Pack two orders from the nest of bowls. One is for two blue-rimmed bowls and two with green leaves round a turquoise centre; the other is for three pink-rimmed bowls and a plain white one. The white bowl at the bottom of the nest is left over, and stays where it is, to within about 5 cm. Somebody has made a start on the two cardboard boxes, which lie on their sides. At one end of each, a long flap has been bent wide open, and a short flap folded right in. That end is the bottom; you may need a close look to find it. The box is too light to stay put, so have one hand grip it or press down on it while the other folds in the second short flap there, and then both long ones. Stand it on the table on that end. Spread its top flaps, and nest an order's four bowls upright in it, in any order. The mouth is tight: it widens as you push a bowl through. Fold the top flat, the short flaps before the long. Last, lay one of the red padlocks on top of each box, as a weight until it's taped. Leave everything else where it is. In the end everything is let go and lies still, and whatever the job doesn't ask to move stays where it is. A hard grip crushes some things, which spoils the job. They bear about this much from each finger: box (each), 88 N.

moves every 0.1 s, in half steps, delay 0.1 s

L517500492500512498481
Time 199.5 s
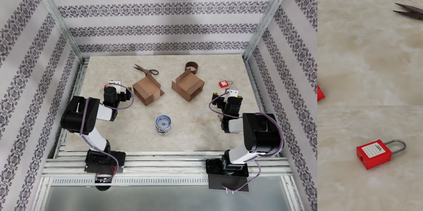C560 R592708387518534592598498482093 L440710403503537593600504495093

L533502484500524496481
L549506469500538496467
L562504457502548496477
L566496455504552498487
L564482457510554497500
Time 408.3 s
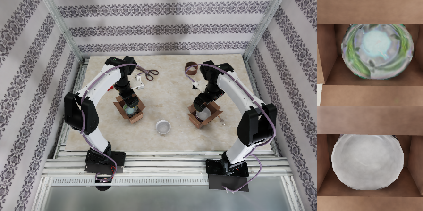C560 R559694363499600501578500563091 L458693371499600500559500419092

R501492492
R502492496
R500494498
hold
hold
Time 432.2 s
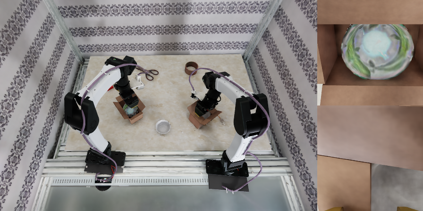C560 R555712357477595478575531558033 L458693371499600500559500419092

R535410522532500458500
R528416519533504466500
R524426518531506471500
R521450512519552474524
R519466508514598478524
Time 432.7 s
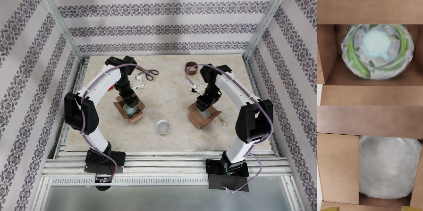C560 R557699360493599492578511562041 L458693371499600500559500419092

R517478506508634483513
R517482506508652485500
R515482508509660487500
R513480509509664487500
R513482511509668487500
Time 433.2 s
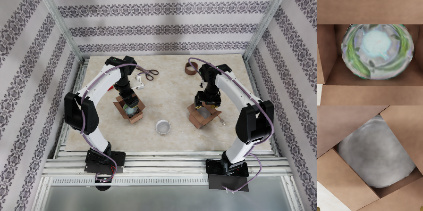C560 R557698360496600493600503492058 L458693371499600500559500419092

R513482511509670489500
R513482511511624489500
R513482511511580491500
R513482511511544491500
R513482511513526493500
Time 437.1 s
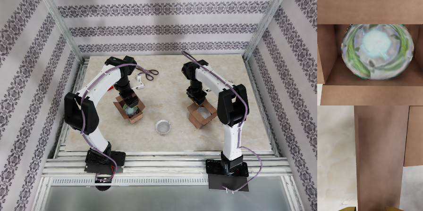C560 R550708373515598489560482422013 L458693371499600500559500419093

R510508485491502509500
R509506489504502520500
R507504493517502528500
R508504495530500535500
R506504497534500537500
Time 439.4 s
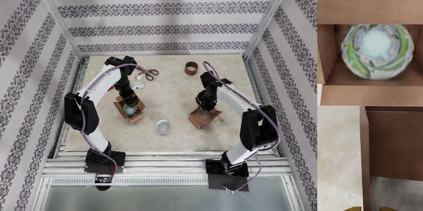C560 R555710368486597519558524422009 L458693371499600500559500419092

R501500494505498510500
R501502494503498506500
R501502494
R501502492
R501502492
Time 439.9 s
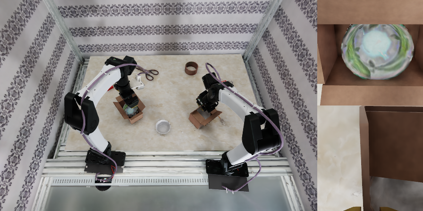C560 R555709368483596522557528423009 L458693371499600500559500419093

R501502492
R501502492
R501502494
R500502496
R500502496
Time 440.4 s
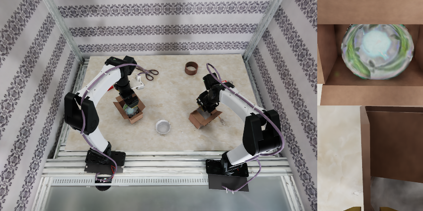C560 R555709368482596523557530424009 L458693371499600500559500419093

R500502496
R500502496
R500502496
R500502496
R500502496
hold
R500502496
R500502496
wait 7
R503496492498498500513
R506488485498498500513
R509480487500498500512
R509470493504498502505
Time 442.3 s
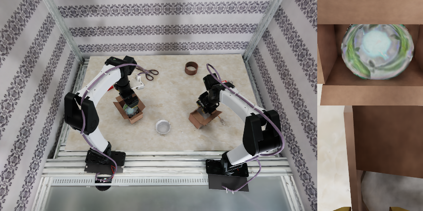C560 R555709366482596521558528423022 L458693371499600500559500419093

R513478495508500501500
R516488498512500503500
R520510496512500501500
R518526500512500501500
R511530511514498500500
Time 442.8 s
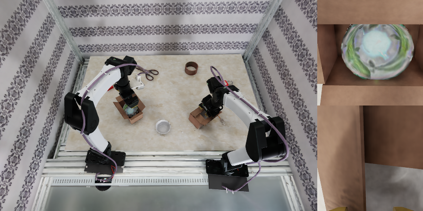C560 R559710360482597518558525423025 L458693371499600500559500419093

R505524524516498502500
R507530511506500499500
R510536497498500496500
R513494487493500495509
R518454476489500495509
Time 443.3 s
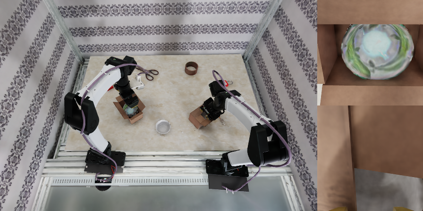C560 R559711359479595521558530424027 L458693371499600500559500419093

R528436465496500496523
R538426460504500500518
R541424467515500504527
R537426474519498506519
R523450504529496509510
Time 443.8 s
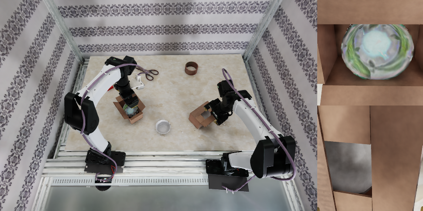C560 R566702350480596520556528422064 L458693371499600500559500419093

R510468533539494512500
R498512540535494508500
R495546545527496505500
R493560549522498502500
R494538555524498501500
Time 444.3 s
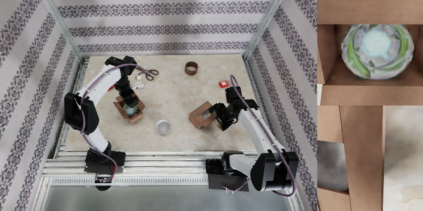C560 R568706346476594525555535424069 L458693371499600500559500419093

R494520553520498500486
R493508545516500500486
R492502539512500501476
R491500533510500501484
R493490533510500499474
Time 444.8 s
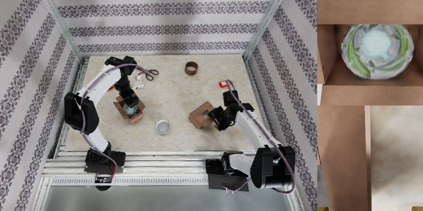C560 R568712347475594525556535425044 L458693371499600500559500419093

R495484531510500499481
R499484526503502494476
R501482526499502490486
R501482528488502479491
R497486530477502472500
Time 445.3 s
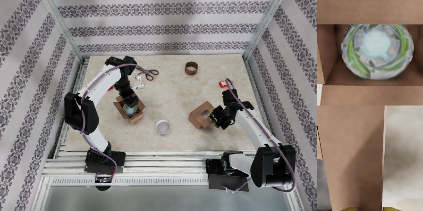C560 R568711347477595522557532424012 L458693371499600500559500419093

R497486530470502467500
R499488528468502465500
R501492526468504465500
R501492524468502463500
R501492524470502463500
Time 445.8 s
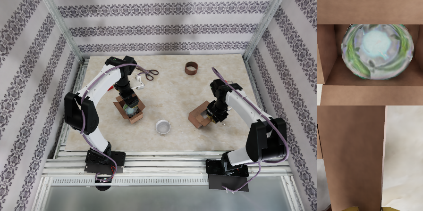C560 R567708348496600496562499422011 L458693371499600500559500419093

R499494526470502463500
R495500531481502472500
R494504535490502479500
R492508537498502484500
R488512541501502488500
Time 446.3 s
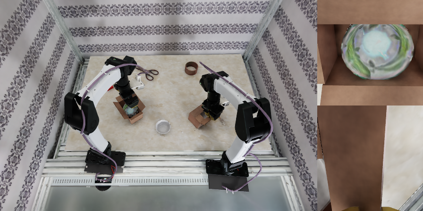C560 R567706349512596475560472425011 L458693371499600500559500419093

R487514546503502488500
R487514548505502489500
R487516548509502493500
R487516546514502497500
R487518546516502498500
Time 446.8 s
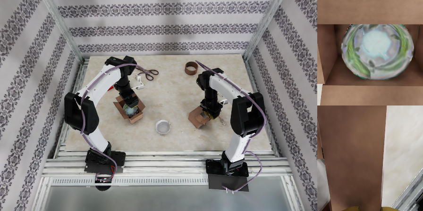C560 R566706349517593468559464427011 L458693371499600500559500419093

R487518546516502498500
R487518546516502498500
R487518546516500498500
R487518546516500498500
R487518546516502498500
R492506523518500502507
R498494498521500508507
R496480504531500511517
R491458513537500512513
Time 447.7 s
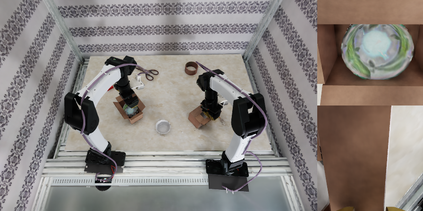C560 R566706348516594470559467426019 L458693371499600500559500419093

R489462533544500519515
R490478537545502527509
R491488533546500531513
R494488537548500533509
R492484541550498535513
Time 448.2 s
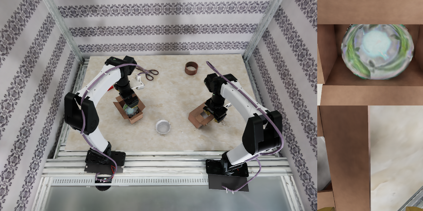C560 R566701347503600491560491421043 L458693371499600500559500419093

R493480543552498535508
R493478545552496535512
R491476545552496535509
R495476545552496533513
R499474544552496531509
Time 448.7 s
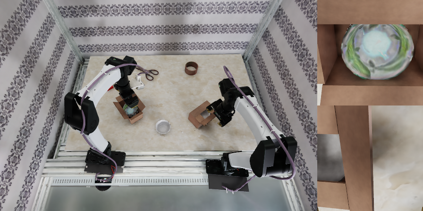C560 R568700346483598513557520421063 L458693371499600500559500419093

R500484552546496519505
R498492561541494510500
R494510557531494505500
R495520549525496503500
R496522541522498502500
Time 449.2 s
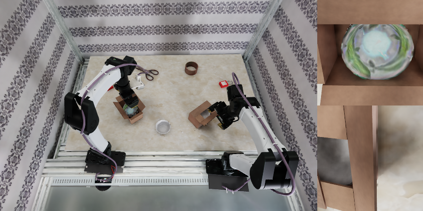C560 R568703347474593525555536424069 L458693371499600500559500419093

R498516540520500502500
R499508542520500502500
R497502545522500502500
R496502541520500502500
R496502539518500502500
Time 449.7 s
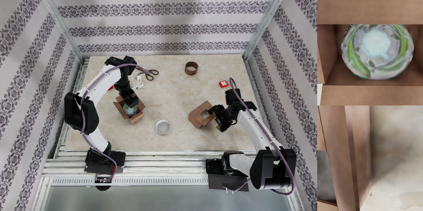C560 R568709347473593525555536425069 L458693371499600500559500419093

R496500539518500502500
R496500539518500502500
R496498539518500502500
R496494539516500502500
R496488539518500502500
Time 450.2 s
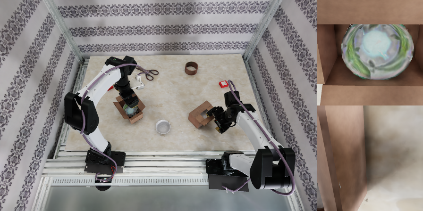C560 R568712346473593525555536425069 L458693371499600500559500419093

R498488538516500502500
R498488538516500502500
R498488536516500502500
R500488534514500502500
R499490528512500501500
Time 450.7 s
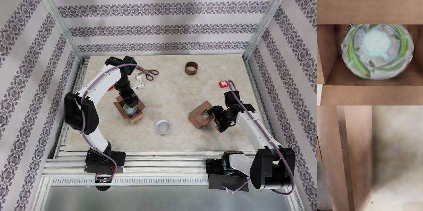C560 R568711348472592528555539426069 L458693371499600500559500419093

R500494520508500499500
R499494512
R501496506
R500496502
hold
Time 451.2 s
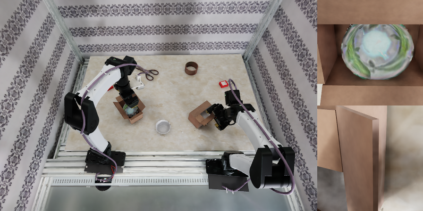C560 R568711351472591532555542428069 L458693371499600500559500419093

hold
hold
hold
hold
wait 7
R498504502502500502486
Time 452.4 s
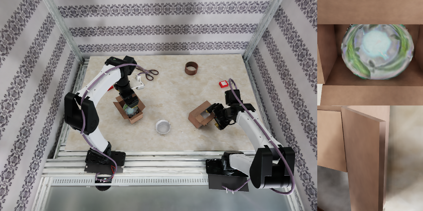C560 R568710351472590532555543428069 L458693371499600500559500419093

R495506507505500506486
R495506507505500506476
R494508505507500505484
R492510503502500504475
R492510499500500504483
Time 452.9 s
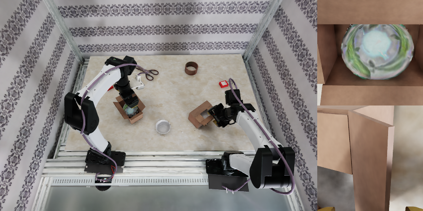C560 R568710352472590534555544429037 L458693371499600500559500419093

R492508497496500500483
R494506497494502499492
R496506496489502493489
R498504496485504490493
R501502494478506484495
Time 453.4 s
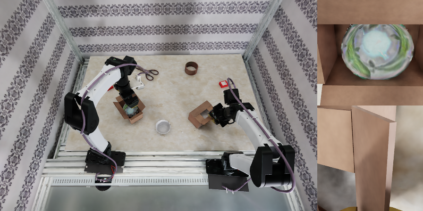C560 R566710353472591532556542429012 L458693371499600500559500419093

R505504487472506479500
R506504485467506475500
R510504483463506474500
R510504483463506472500
R510506481461508470500
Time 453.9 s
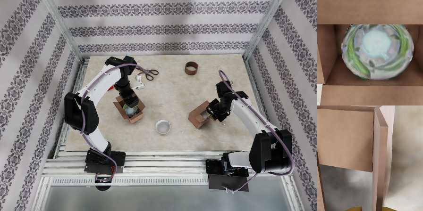C560 R565708355483597519561525425008 L458693371499600500559500419093

R510506477460506468500
R510506477461506470500
R510506477463506470500
R512504477462508468500
R510502477463508470500
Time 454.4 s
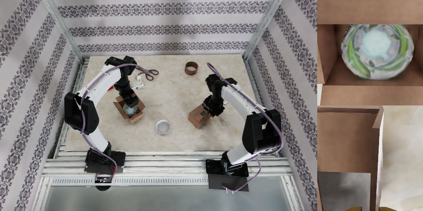C560 R565708356499600500563501423008 L458693371499600500559500419093

R510502477465506472500
R511502475467506473500
R513502474469506473500
R510502479473506477500
R508504483478506478500
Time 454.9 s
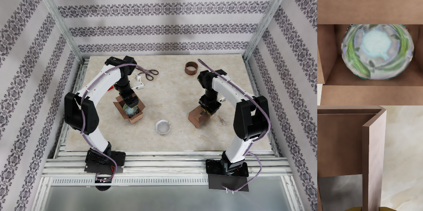C560 R564708357511598485562481424008 L458693371499600500559500419093

R506504485480506482500
R508504483484504486500
R508504483489504487500
R508504483491504489500
R508504483491504489500
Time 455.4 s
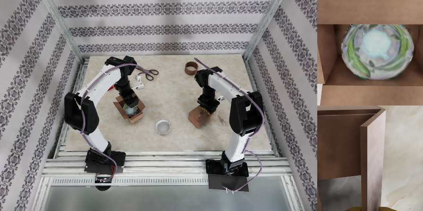C560 R563708358515597479560474424008 L458693371499600500559500419093

R508506481491504491500
R508506481489504491500
R508504481489502491500
R508504483491502493500
R505500487494502497500
